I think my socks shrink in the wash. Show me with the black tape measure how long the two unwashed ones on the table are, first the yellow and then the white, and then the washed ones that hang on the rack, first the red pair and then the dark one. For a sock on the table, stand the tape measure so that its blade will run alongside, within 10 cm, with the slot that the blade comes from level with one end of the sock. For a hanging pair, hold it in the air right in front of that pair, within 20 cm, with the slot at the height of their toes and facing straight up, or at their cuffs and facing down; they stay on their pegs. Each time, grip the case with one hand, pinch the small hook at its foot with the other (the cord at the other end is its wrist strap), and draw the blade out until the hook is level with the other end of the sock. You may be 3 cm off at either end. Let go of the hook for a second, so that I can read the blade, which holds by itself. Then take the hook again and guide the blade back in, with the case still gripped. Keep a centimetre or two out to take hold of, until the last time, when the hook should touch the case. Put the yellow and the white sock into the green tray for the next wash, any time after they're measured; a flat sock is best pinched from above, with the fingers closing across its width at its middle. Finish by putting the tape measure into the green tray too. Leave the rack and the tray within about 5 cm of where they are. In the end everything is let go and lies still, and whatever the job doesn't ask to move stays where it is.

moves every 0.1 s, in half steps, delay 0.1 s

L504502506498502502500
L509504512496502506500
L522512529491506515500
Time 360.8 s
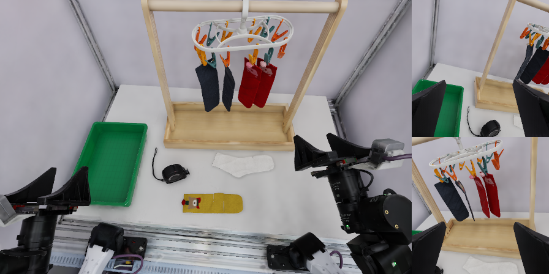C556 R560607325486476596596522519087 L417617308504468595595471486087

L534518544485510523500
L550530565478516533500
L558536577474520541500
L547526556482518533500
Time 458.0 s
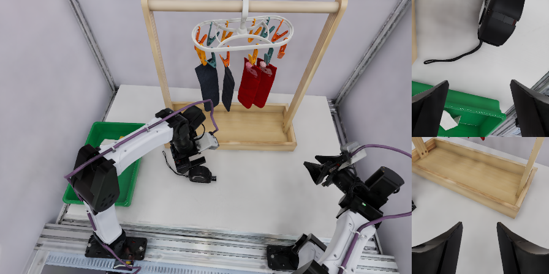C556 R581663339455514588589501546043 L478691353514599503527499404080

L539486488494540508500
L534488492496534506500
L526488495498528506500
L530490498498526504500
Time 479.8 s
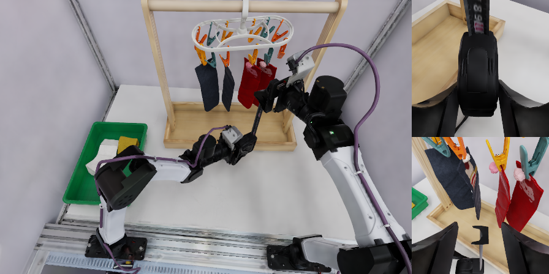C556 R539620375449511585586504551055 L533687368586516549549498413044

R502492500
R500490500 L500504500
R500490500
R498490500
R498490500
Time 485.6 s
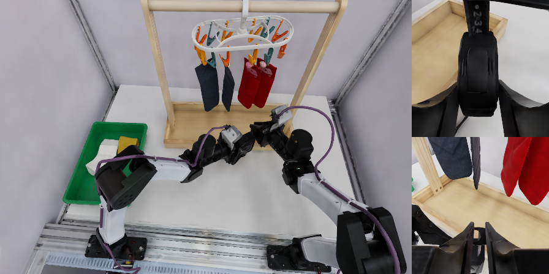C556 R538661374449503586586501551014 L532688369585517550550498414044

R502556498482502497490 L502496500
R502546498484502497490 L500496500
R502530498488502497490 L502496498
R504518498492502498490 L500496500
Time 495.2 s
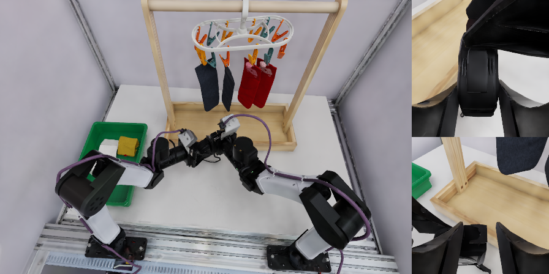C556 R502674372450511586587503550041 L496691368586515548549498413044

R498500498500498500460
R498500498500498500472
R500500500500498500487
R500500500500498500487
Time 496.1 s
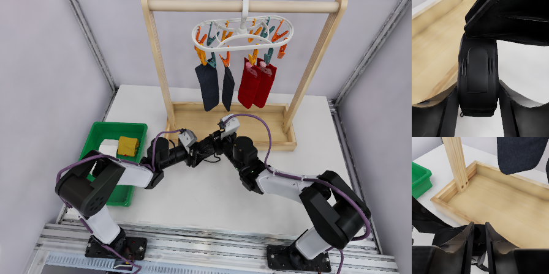C556 R502674373450512586586503550014 L496691368586515549550498413044

R508448492490500493490
R510420491494500494490
R510402491
R509398489
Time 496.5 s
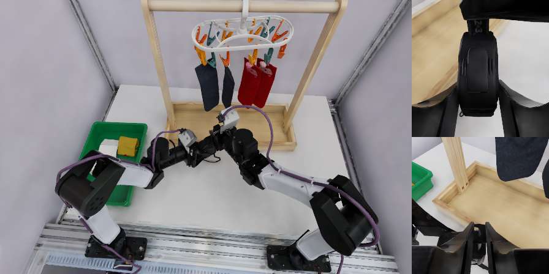C556 R502666373450516585586503551014 L496691368586515549550497413044

R509400489
R509400487
R509396487
R509394485
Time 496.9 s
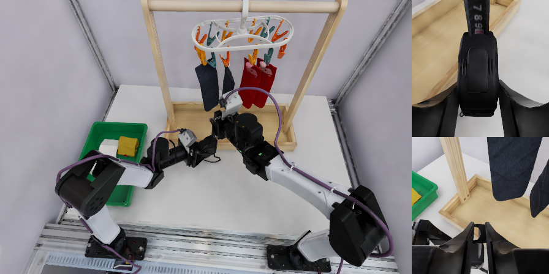C556 R502650374450516585586503550014 L496691368586515549550497413044

R509390485500500498490
R507388486502500500490
R507394486504500502490
R505398488506500504490
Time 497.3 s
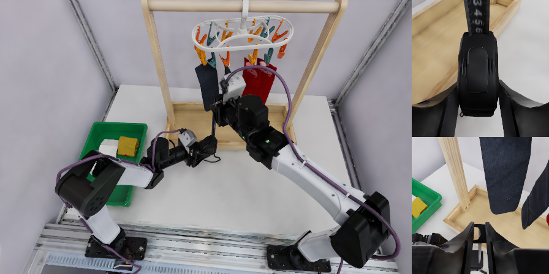C556 R502634375450515585586503550014 L496691368586515549550498413044

R503420490506500504490
R502440492506500504490
R500462494
R498476496
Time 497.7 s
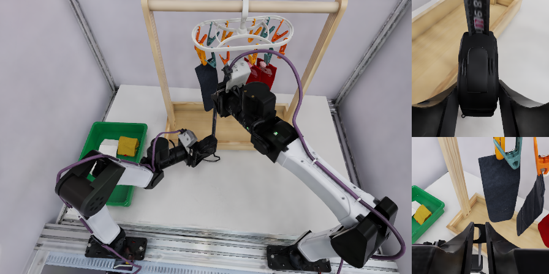C556 R503623374450513586587502550014 L496691368586515549549500413044

R498480496
R498482496
R498482496
R498482496
R498482496
R498482496
R500484496
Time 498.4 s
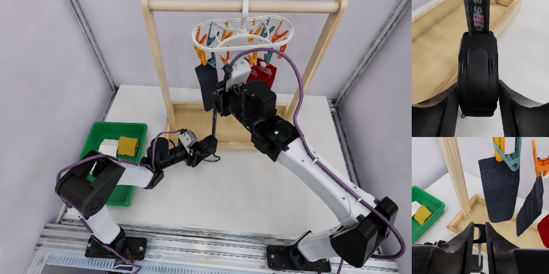C556 R503623374450513586587502550014 L496691368586515549549500413044

R500486498
R502488498
R502488498
R500488498
R500488498
R500488498
R500488498
R500490498
R500490498
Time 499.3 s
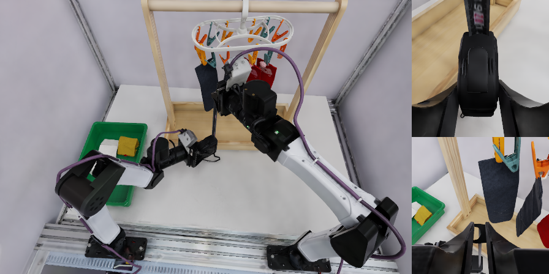C556 R503622374450513586587503550014 L496691368586515548549499413044

R500490498
R500492498
R500492498
R500494498
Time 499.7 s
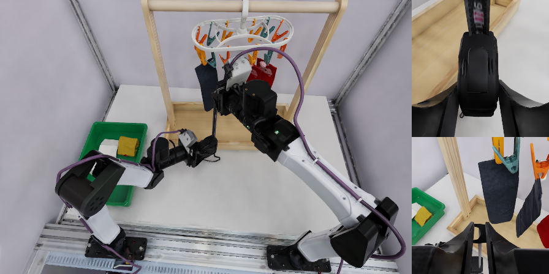C556 R503622374450512586587503550014 L497691367586514548549499413044

R500496498
R500496498
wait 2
R502498498500500500540
R502498498500500500540
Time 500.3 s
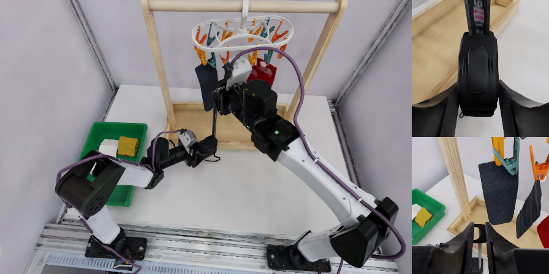C556 R503621374450511586587503550015 L497691367586515548549498413044

R502502498500500500538
R502526500492500494506 L498490506510500501490
R498552508485500491500 L500482508514500499490
R497562510483500489500 L501482510514500499490
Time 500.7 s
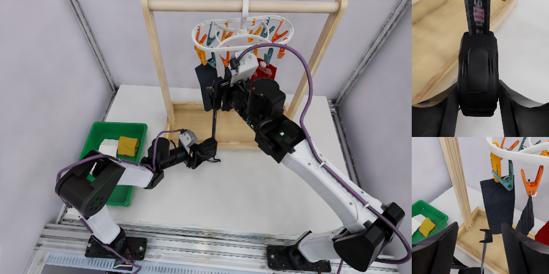C556 R504613372450503586586504550055 L496693366586518547549493413044

R497558510485500489500 L500482508514500499490
R494554508487500491500 L500482508514500499490
R496542506490500493500 L500482508512500499490
R498530504494500494500 L500486506508500500490
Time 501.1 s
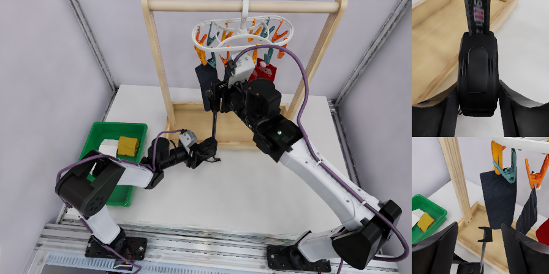C556 R503618373450508586586503550055 L496692367586517548549495413044

R500516502 L500490504
R500506500 L500494504
L500494502
L500494502
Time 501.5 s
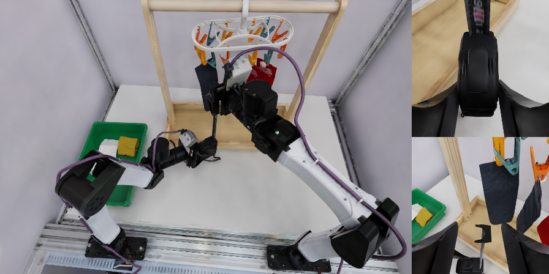C556 R503621374450512586587503550055 L496692367586516548549498413044

L500494502
R500496500 L500494502
R500496500 L500494502
R500496500 L500494502
R500494500 L500496502
R500494500
R500494500
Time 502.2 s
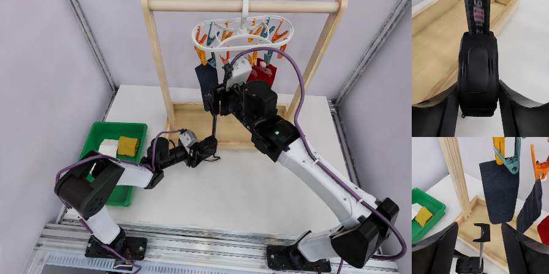C556 R503621374450512586587503550055 L496691367586516548549498413044

R500494500
R500494500
R500494500
R502494500
R502496500
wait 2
